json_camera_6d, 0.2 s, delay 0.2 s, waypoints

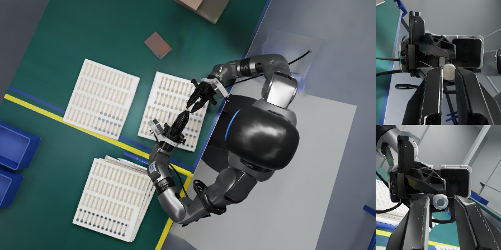R 10 -53 939, -60 73 -34, -55 -68 -48, 17. L -6 -35 939, 52 -84 -12, 35 34 -88, 8. Camera 1099, 0 -3 -100
{"right": {"position": [0.010, -0.053, 0.939], "rotation": [0.581, 0.100, -0.808, -0.554, -0.679, -0.482], "gripper": 0.017}, "left": {"position": [-0.006, -0.035, 0.939], "rotation": [-0.778, -0.419, -0.468, 0.347, 0.335, -0.876], "gripper": 0.008}}

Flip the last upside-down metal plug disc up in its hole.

{"right": {"position": [0.010, -0.054, 0.940], "rotation": [0.582, 0.101, -0.807, -0.554, -0.677, -0.485], "gripper": 0.003}, "left": {"position": [-0.006, -0.035, 0.938], "rotation": [-0.780, -0.417, -0.466, 0.345, 0.335, -0.877], "gripper": 0.002}}
